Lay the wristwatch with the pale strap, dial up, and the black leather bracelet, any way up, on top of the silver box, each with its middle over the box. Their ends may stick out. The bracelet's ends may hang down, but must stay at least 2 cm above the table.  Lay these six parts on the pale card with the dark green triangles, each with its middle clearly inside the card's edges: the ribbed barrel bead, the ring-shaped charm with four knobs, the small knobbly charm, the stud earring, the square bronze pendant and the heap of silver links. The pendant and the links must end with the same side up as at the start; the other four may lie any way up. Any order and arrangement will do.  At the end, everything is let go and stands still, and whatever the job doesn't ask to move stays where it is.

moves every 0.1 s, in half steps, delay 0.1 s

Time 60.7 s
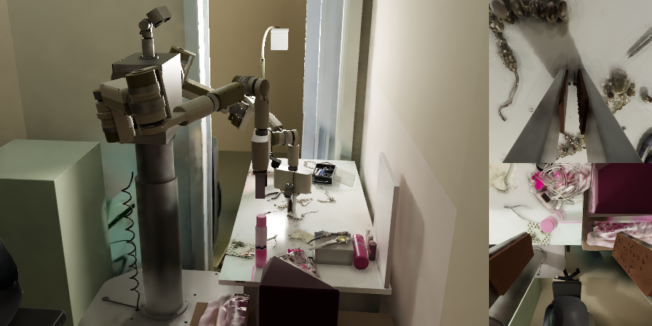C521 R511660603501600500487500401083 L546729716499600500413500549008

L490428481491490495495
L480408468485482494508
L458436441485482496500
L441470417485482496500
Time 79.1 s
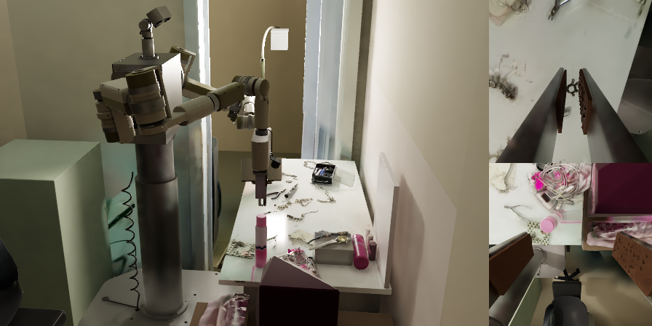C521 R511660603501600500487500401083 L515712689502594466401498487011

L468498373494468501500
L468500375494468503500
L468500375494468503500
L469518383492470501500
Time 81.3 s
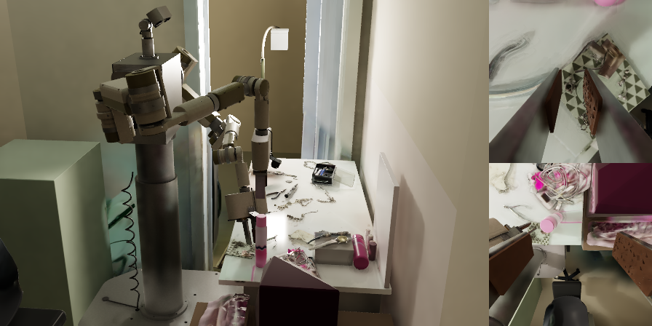C521 R511660603501600500487500401083 L506724644514592464414494450021

L508436519517554492500
L521450540519558492500
L527466555517560494500
L533482570516558496500
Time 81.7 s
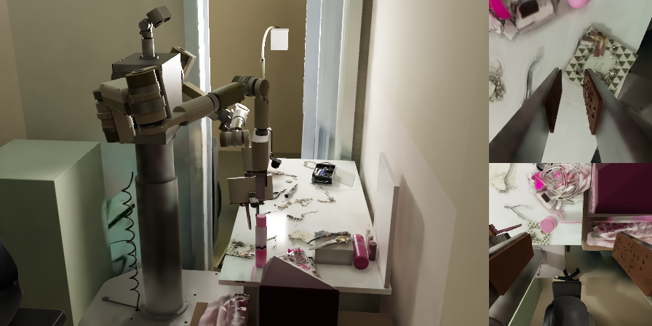C521 R511660603501600500487500401083 L507713650506596471401503490021

L538492582514558496500
L537496586512560499500
L539496586512560501500
L539496586510560503500
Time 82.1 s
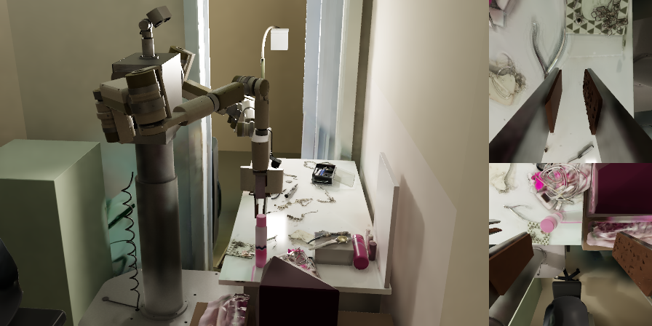C521 R511660603501600500487500401083 L514711668496598481408503538021

L537496584508560503500
L537496584507562505500
L536496582505562507500
L539496584503560508500
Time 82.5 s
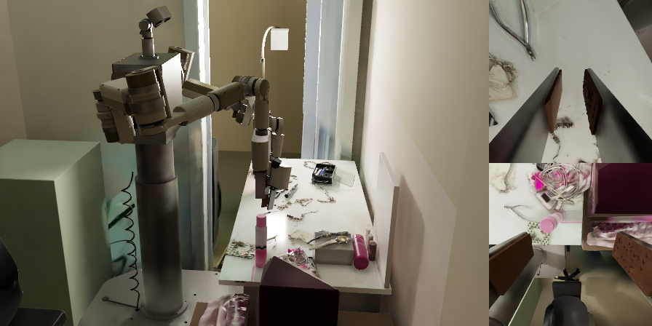C521 R511660603501600500487500401083 L521710686485599491438498578021

L537496584503560508500
L535496584501560510500
L534496582500558514500
L537496584498558516500
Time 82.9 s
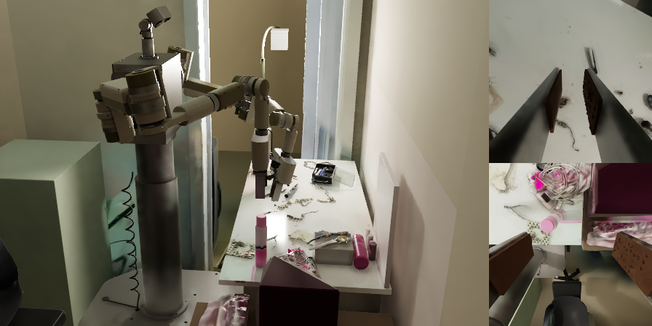C521 R511660603501600500487500401083 L528709704476597502483494598021

L536498582496558517500
L528508581494556517500
L522516580494556519500
L505536554497532510500
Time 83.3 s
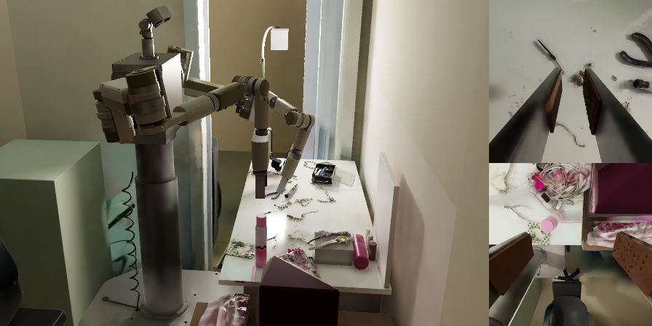C521 R511660603501600500487500401083 L535710722467594512530499595021

L487556526498506502500
L484544514
L489526507
L496510502
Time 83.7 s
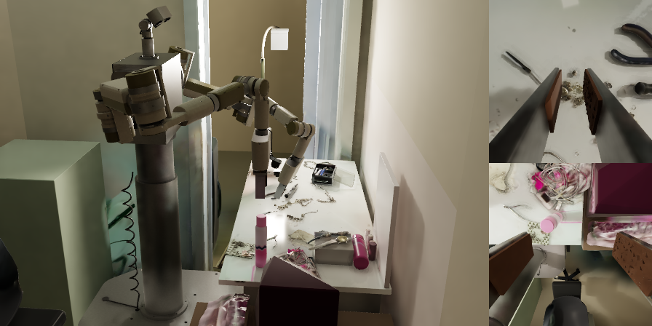C521 R511660603501600500487500401083 L533719728465593514538501593021

hold
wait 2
L493522505
L485542512
L483538512
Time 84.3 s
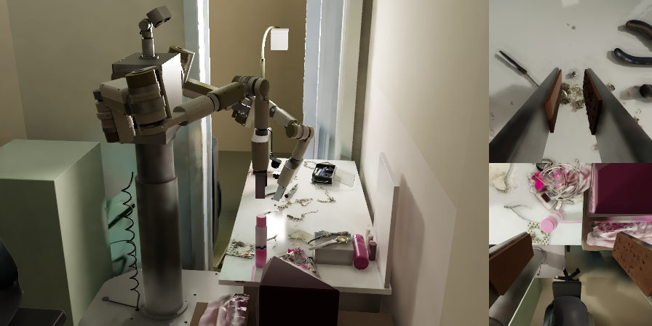C521 R511660603501600500487500401083 L532722729465593514538501592021

L487530510
L493520505
L494510503
L498504500
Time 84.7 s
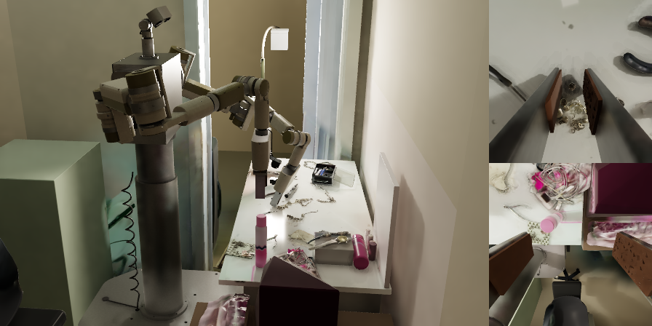C521 R511660603501600500487500401083 L530728731465593514538501592021

hold
hold
hold
hold
L500502500
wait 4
L500504500
L500504500
hold
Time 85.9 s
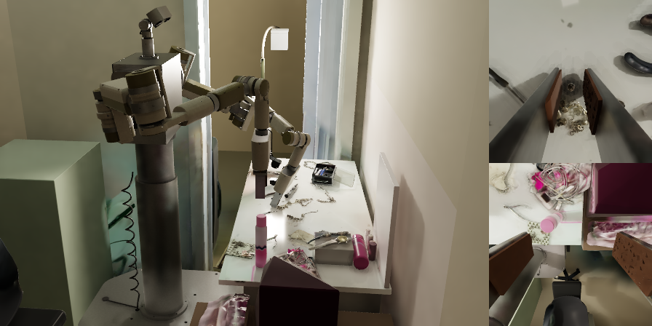C521 R511660603501600500487500401083 L530729731465593514538501593021

hold
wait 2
L500500500500500500485
L500498500500500500485
L500496500
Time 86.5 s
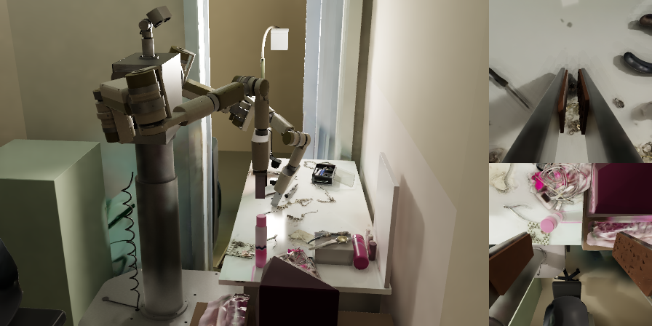C521 R511660603501600500487500401083 L530729731465593514538500593009

L500494500
hold
hold
hold
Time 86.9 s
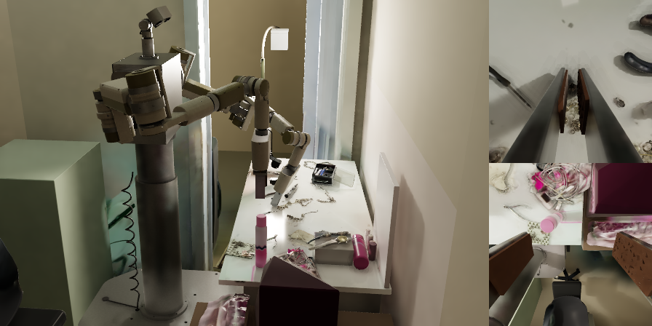C521 R511660603501600500487500401083 L530728731465593514538501592009

hold
L500480500502494498495
L500458500501488496508
L496438486502468486500
L493424475503448477500
L484442452500444480500
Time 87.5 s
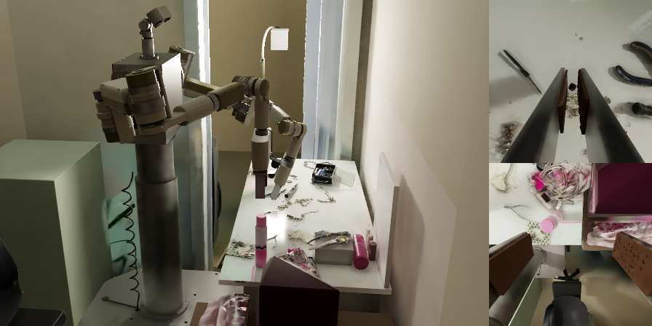C521 R511660603501600500487500401083 L529718728470595509519496598009

L477466428500442480500
L467486409498440482500
L461496398494442483500
L459498396492442485500
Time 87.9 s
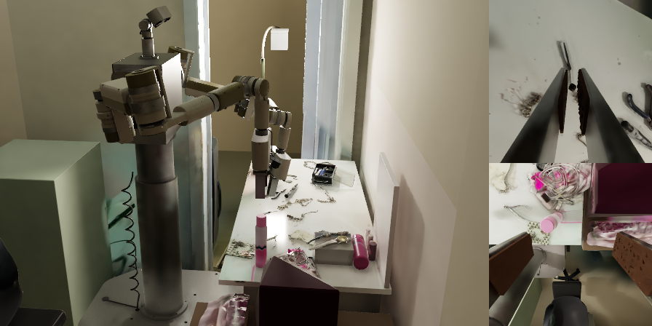C521 R511660603501600500487500401083 L524711712483599497469498595009

L459498394491442489500
L458500392489442491500
L458500392487442492500
L456500393485442494500
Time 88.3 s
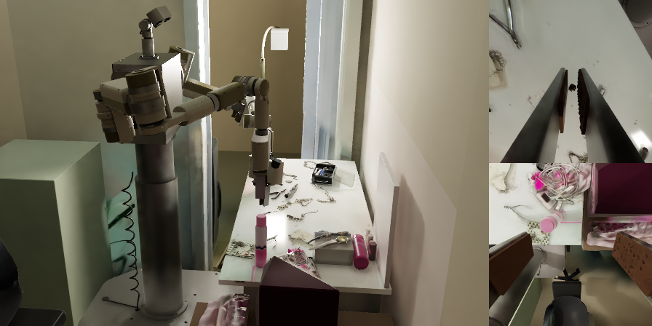C521 R511660603501600500487500401083 L517711689497599485429508570009

L454500393483442494500
L454500393481442496500
L456500391480442498500
L454500391476444501500
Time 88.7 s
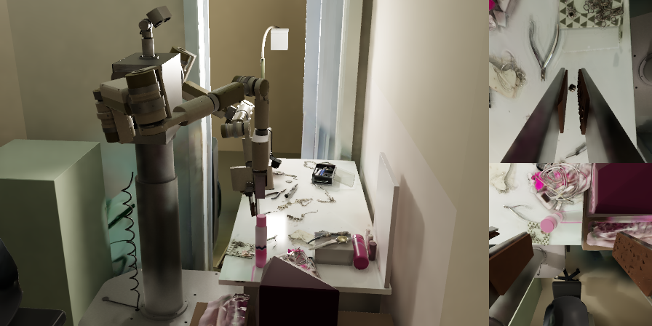C521 R511660603501600500487500401083 L508711666511596474406518528009

L454500393474444503500
L458520402474448503500
L459538410474454503500
L471556447486474504500
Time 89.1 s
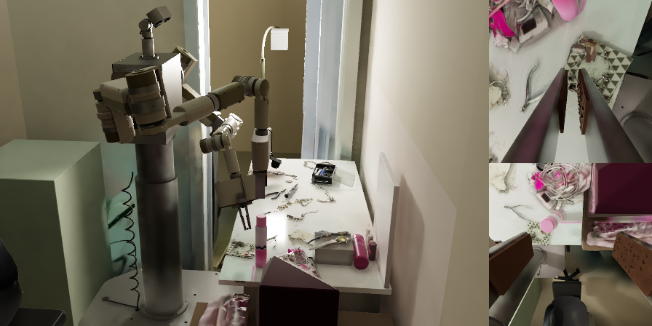C521 R511660603501600500487500401083 L500714644524590463403518482009

L483566480
L493546493
L498528500
L500514500
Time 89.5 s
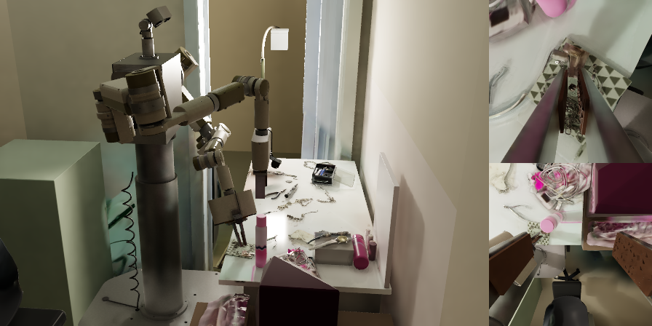C521 R511660603501600500487500401083 L497725639526589461405516474009

L500504500
hold
hold
L498500500500500500514
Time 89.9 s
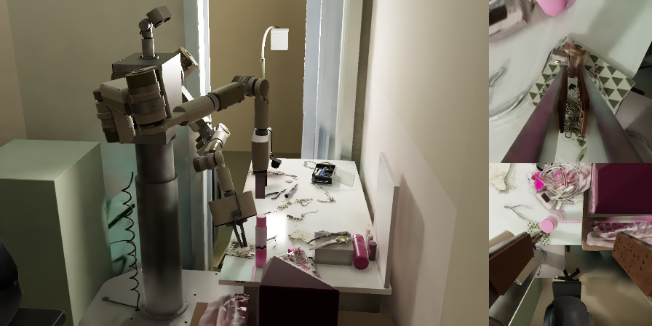C521 R511660603501600500487500401083 L497726639526589461405516474009

L500500500500500500508
hold
hold
hold
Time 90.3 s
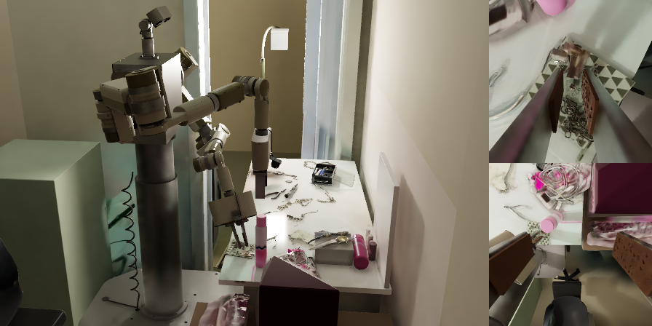C521 R511660603501600500487500401083 L497726639526589461405516474018

hold
L500474500
L500452500
L500416498
L500386498
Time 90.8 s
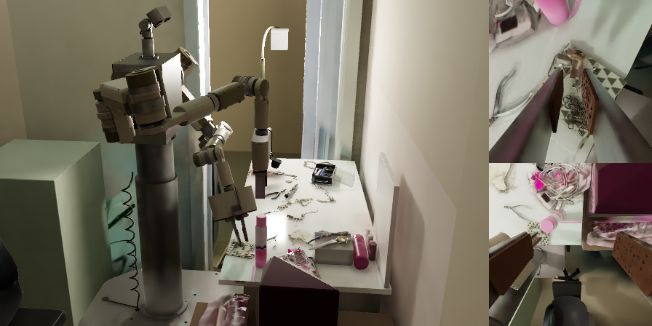C521 R511660603501600500487500401083 L497718639525589462405516474018

L504406498
L506434497
L502468498
L504490498
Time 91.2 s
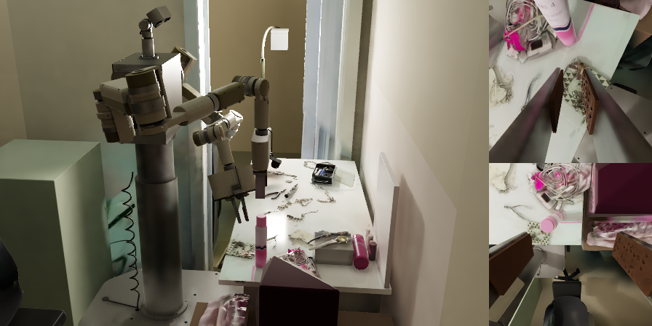C521 R511660603501600500487500401083 L498701639526589461405516474018

hold
hold
hold
L500500500500500500540
L500500500500500500540
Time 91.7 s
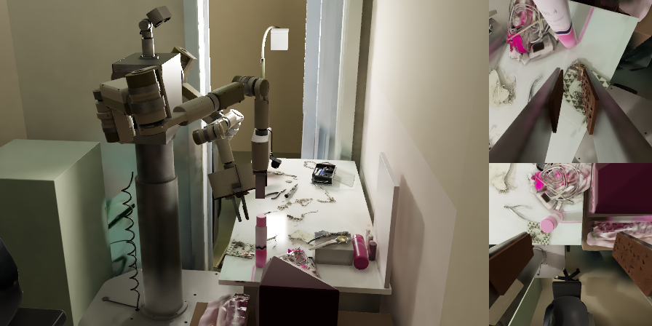C521 R511660603501600500487500401083 L498701639526588461405517474028

L500500500500500500540
L500500500500500500526
L500500500500500500509
hold
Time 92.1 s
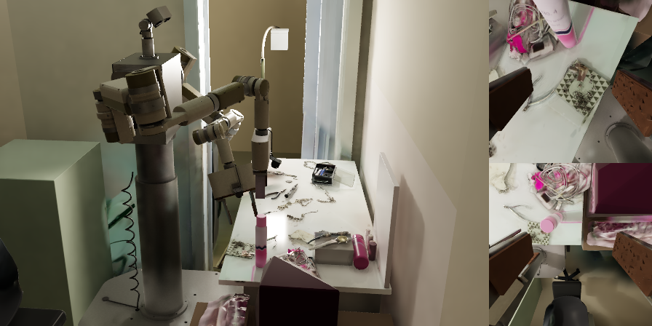C521 R511660603501600500487500401083 L498701639526588461405517474082

hold
hold
hold
hold
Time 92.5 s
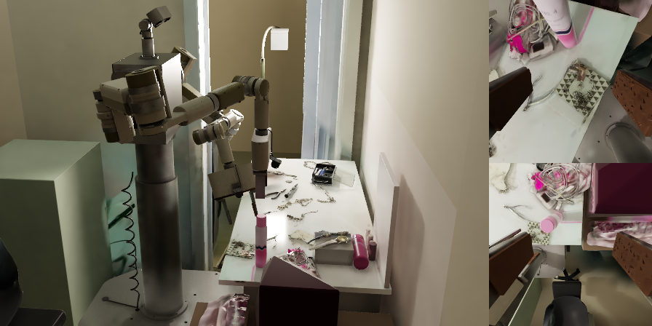C521 R511660603501600500487500401083 L498701639526588461405517474083

hold
hold
hold
hold
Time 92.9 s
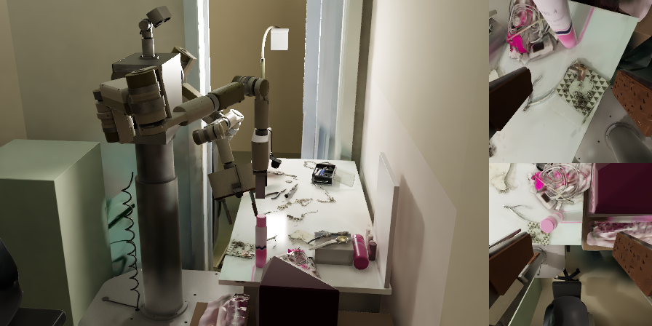C521 R511660603501600500487500401083 L498701639526588461405517474083

hold
hold
hold
hold
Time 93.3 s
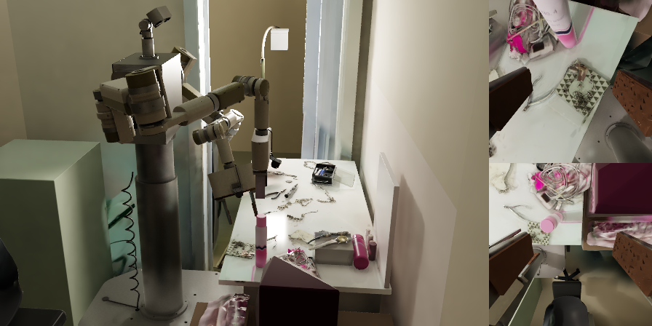C521 R511660603501600500487500401083 L498701639526588461405517474083

done
